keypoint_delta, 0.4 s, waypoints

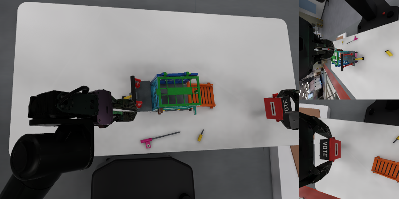R 657 753 105, 1 98 20, -23 -19 96, 88. L 66 604 65, 71 71 5, -7 0 100, 0. Camera 843, 17 97 16, 98 -18 0

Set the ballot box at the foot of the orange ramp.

R483493490420485589488477505 L500500500500500500500500500
